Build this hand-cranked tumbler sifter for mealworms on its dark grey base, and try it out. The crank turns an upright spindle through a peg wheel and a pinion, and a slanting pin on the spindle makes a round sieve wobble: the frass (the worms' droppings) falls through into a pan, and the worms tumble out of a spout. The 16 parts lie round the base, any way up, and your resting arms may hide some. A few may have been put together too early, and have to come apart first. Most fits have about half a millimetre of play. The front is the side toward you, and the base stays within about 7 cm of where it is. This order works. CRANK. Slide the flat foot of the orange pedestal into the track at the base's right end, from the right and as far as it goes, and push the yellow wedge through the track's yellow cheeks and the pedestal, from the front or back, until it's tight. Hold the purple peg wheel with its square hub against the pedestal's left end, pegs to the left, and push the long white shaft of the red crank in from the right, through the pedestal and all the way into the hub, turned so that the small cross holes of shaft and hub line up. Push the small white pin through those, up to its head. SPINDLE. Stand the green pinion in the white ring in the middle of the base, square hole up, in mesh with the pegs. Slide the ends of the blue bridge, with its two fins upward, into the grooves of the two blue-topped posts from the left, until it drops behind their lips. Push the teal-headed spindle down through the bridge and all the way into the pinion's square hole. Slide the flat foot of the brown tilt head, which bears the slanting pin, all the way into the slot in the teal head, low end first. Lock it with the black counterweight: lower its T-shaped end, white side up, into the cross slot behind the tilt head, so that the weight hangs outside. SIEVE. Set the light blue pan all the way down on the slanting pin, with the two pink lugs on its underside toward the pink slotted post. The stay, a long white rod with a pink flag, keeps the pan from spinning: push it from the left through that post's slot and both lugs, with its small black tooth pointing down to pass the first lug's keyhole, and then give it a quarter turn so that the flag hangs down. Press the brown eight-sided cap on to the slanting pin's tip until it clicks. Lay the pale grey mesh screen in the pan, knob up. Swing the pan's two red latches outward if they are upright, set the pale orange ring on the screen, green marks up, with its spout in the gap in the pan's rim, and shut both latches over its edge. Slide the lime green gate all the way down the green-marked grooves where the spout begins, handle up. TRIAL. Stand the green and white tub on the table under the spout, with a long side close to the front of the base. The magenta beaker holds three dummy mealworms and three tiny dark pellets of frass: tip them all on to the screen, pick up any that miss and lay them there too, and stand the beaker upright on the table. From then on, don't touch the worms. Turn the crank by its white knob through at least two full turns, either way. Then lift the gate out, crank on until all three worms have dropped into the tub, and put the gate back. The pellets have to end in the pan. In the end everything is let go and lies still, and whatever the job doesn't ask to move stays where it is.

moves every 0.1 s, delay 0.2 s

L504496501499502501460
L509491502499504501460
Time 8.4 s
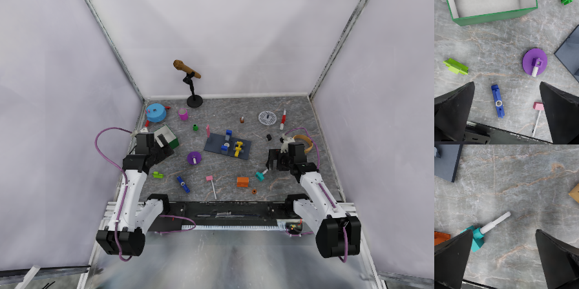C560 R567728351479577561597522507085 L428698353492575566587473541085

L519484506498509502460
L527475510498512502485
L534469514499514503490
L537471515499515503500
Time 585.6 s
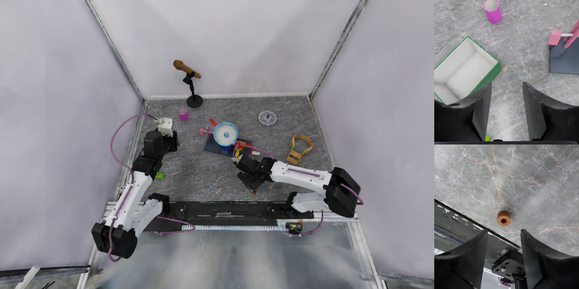C560 R536732325486597521579498561045 L438689369514543589598509481039

R512508487493497496500 L487510464479498497500
R513508486493497495500 L489510466480497497500
R513508485493497495500 L494512469481498497500
R513508484493497495500 L496512473482499497500
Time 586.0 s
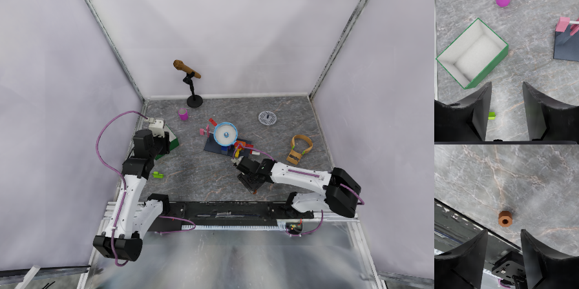C560 R536732325485597520578499562045 L432685361510552585599506485039

R514508485493497495500 L497512477484499497500
R514508485493497495500 L498513482486499497500
R513507486493497495500 L500513485487500497500
R510504489495498496500 L500513487487500497500
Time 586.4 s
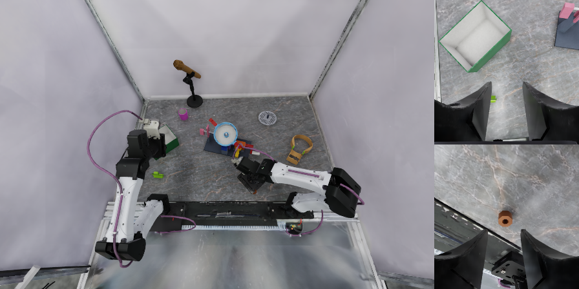C560 R536733324486597519578499563045 L429683355508559580599503488039

R507502493496499497500 L499511488487499497500
R504501496498499498500 L500511490489500497500
R502501498 L502515492491501498500
L504518494492503499500
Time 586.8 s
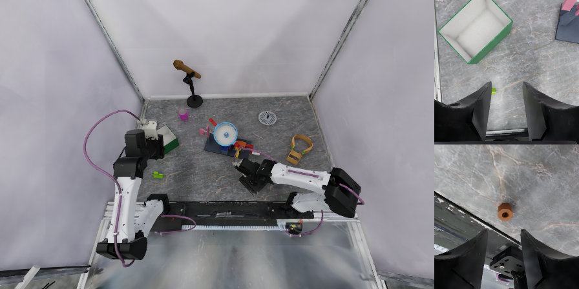C560 R539734321488598514577500564045 L428683352507563577599502489039

L504517496493503499500
L504517496493503499500
L503518496492502499500
L503518496492502499500
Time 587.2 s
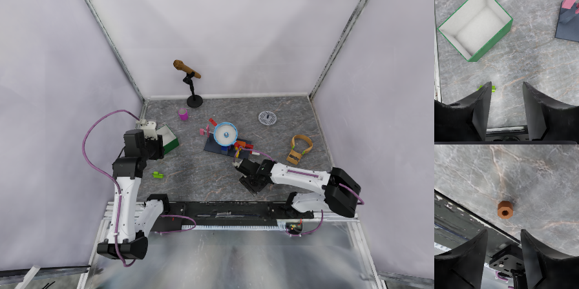C560 R539734321489598514576500564045 L428682352508564577599501489039

L503518496492502499500
L503518496492502499500
L503518496492502499500
L502515497494502500500
L501509498496501500500
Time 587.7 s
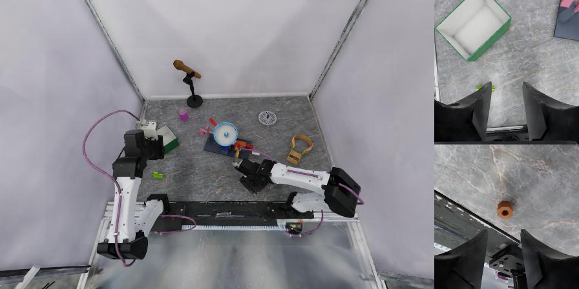C560 R539735321489599513576499564045 L428683351509565576599500489039

L500504499
hold
hold
hold
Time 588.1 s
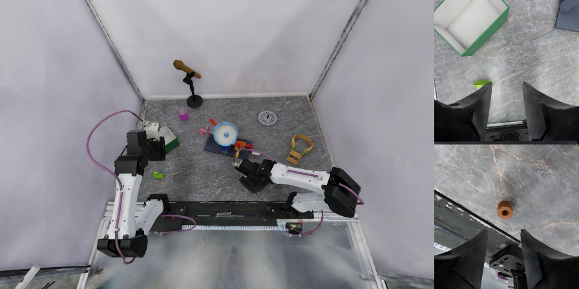C560 R539735321489599513576499564045 L429687351510569572599499487039

R501501502504502502500
R502503503507503504500
R502507503511504508500
R498507505514504512500
R494509509513504511500
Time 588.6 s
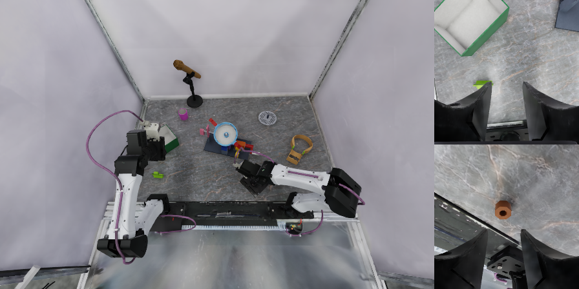C560 R541736320490598515576498565045 L429687351510569572599499487039

R491511512509504508500
R489511514506504505500
R490510512504503504500
R491508510503502504500
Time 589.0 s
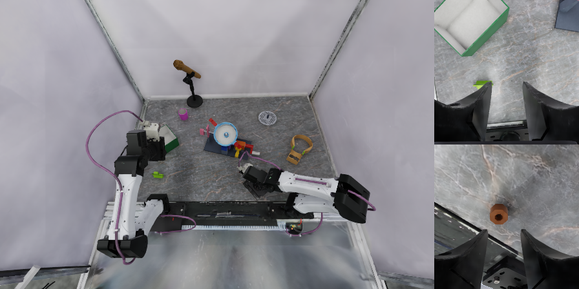C560 R542740321484596524577497564045 L429687351510569572599499487039

R491506509503502504500
R492506509502502504500
R493504508502502503500
R492500505502501504500
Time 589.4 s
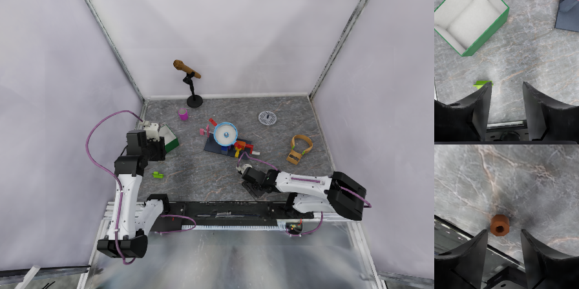C560 R541744322483595525577497564045 L429687351510569572599499487039

R491498504502500505500
R491499504502500505500
R492499504502501505500
R493499504501501504500
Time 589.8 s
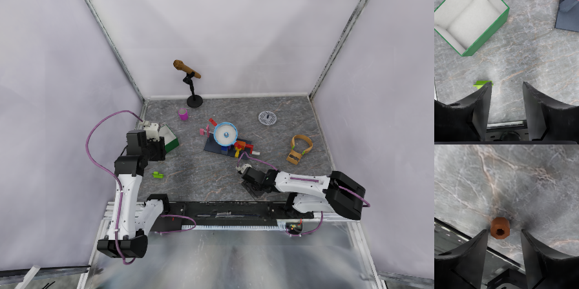C560 R540744322483595525577497563045 L429687351510569572599499487039

R493499504501501504500
R494499504501501504500
R494499503501500504500
R494499502501500503500
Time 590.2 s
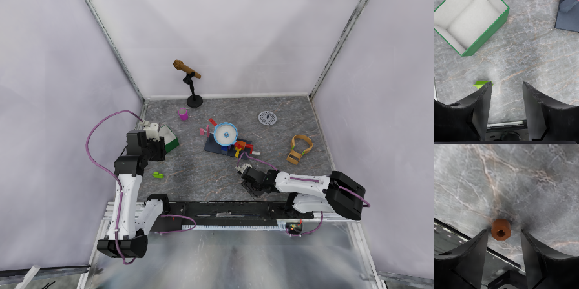C560 R540744322482595526577498563045 L429687351510569572599499487039

R496499501
R498499501
hold
hold
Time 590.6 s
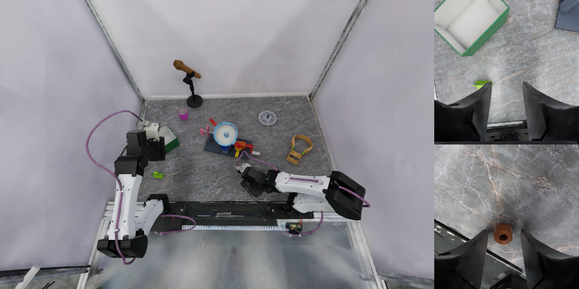C560 R538744323479594527577499563045 L429687351510569572599499487039

hold
hold
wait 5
R501499499500500500460
R500499500500500500460
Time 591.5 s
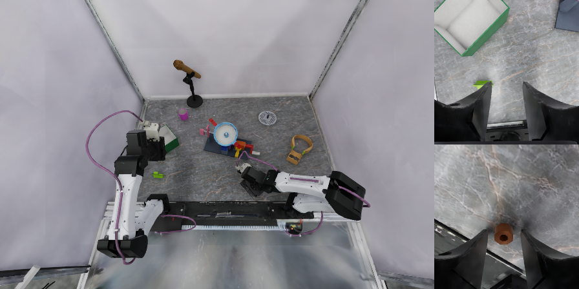C560 R538744323479594527577499563045 L429687351510569572599499487039

R500499500500500500468
R499499500500500500479
R499499501500500500479
R498499501500500500479
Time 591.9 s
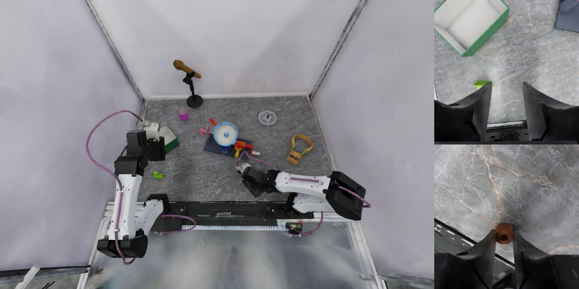C560 R538744323479594526577499563023 L429687351510569572599499487039

R498499501
R498499501
R498499501
R498499501
R498499501
R498499501
R498499501
R498499501
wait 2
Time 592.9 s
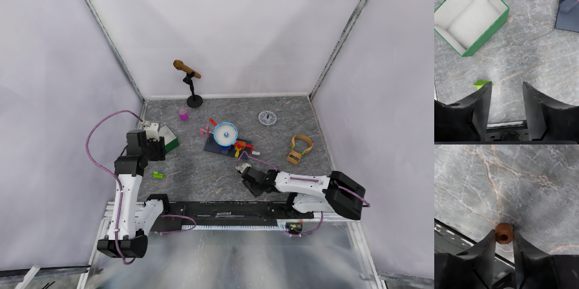C560 R539744323479594526577499563023 L429687351510569572599499487039

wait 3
R497488502501500502490
R494477504
R492465507502500502490
R492458508
R489457514502498498490
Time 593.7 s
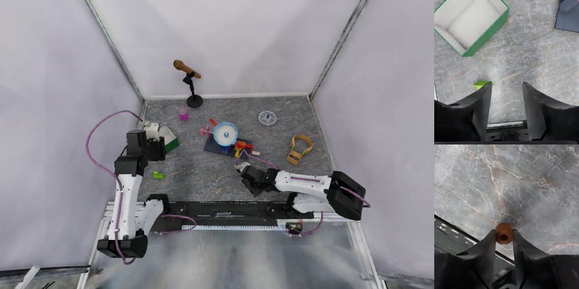C560 R537741324478594527577500563023 L429687351510569572599499487039

R487458520502496495490
R482458528502495494490
R480459532503494493490
R481459535504494493490
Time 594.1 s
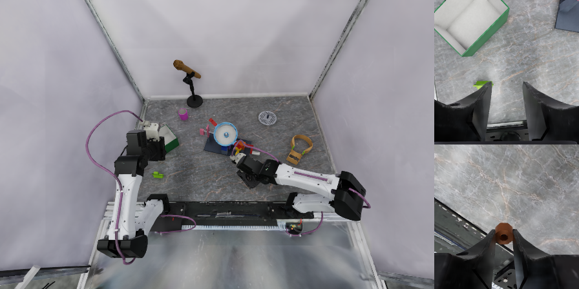C560 R529725330475592530577500564023 L429687351510569572599499487039

R480459537504493493490
R482461540505493493490
R483463543505493492490
R487471540505493492490
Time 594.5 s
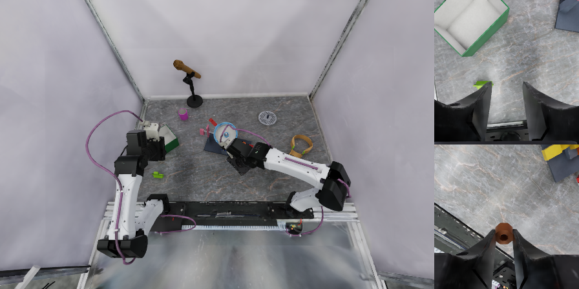C560 R519711342475591532574496568023 L429687351510569572599499487039

R489476537505493492490
R493481533505493492490
R493485534505493492490
R492486538505494493490
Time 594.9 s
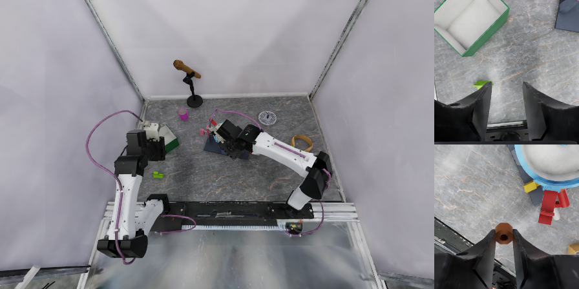C560 R511700356476590536570491571023 L429687351510569572599499487039

R492488539505494493490
R493492541505494493490
R494495542505494492490
R495498541505494493490
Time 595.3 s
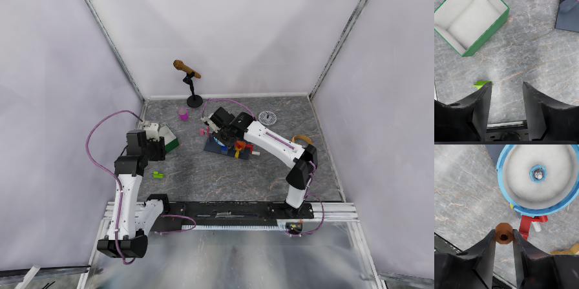C560 R505694368477589539565485574023 L429687351510569572599499487039

R499500528504495494490
R500505523504496495490
R500506519504496496490
R497505522504497497490
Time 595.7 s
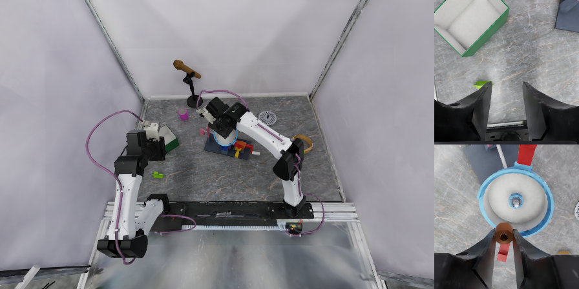C560 R502694380478588541561479576023 L429687351510569572599499487039

R497506523504498498490
R497504519504499499490
R500505512503499499490
R500505508503499500490
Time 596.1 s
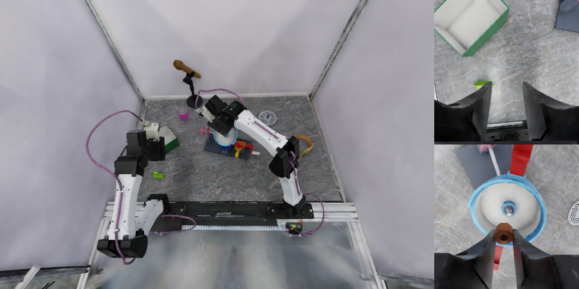C560 R502696385480589542558477578023 L429687351510569572599499487039

R500506506503499500490
R501509505
R503511503
R503510503501500499490
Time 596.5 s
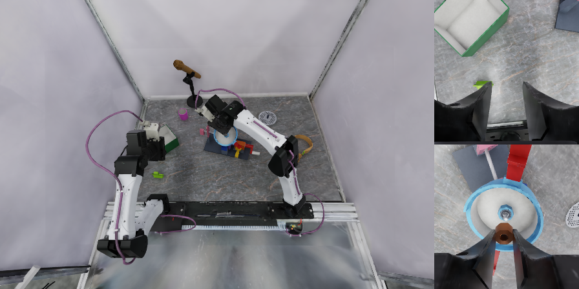C560 R501697387480588542557476578023 L429687351510569572599499487039

R502508503
R501504503
R502504502
R502503502
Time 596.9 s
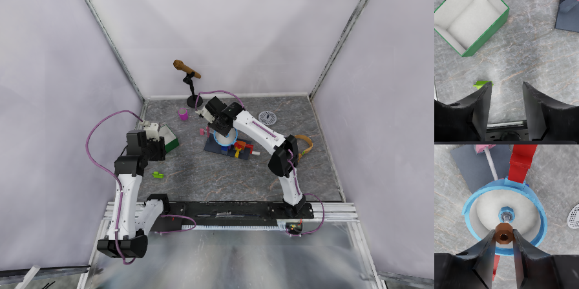C560 R501699387480589542557476578023 L429687351510569572599499487039

R502503502
R503503501
R503503501
R503502501
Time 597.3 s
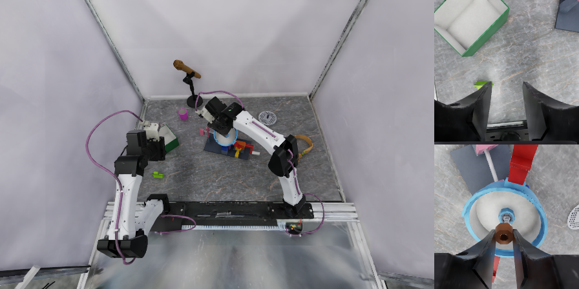C560 R501700387480589542557476578023 L429687351510569572599499487039

R502496502
R501493502
R501493501
R501494500
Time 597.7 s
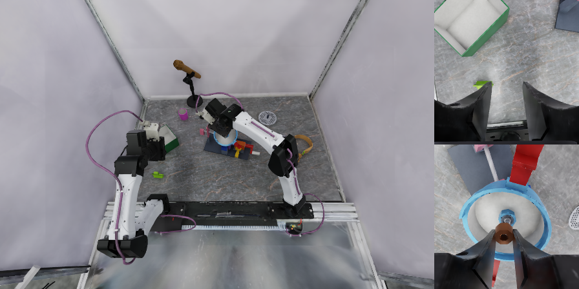C560 R502702387481589541557475579023 L429687351510569572599499487039

R501495499
R500497499
hold
R500502499
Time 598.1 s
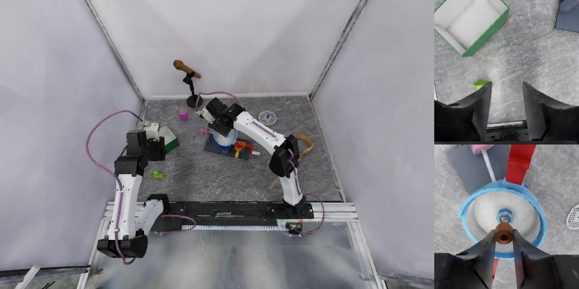C560 R502700388480588543557475578023 L429687351510569572599499487039

R500502499
R500502499
R500502499
R500502499
R500502499
R500502499
R500502499
R500502499
hold
R500502499
R500503499
R500504500499499501490
R500506500
R500507502
R499503504500499501490
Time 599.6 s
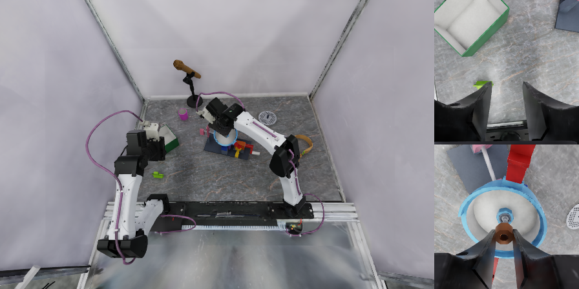C560 R502701387481588543557475578023 L429687351510569572599499487039

R499500506
R498498506
R497497505
R496498504
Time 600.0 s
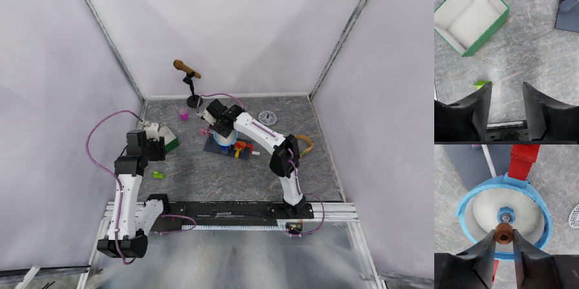C560 R503703387482589541557475578023 L429687351510569572599499487039

R496498504
R496498504
R497498503
R497498502
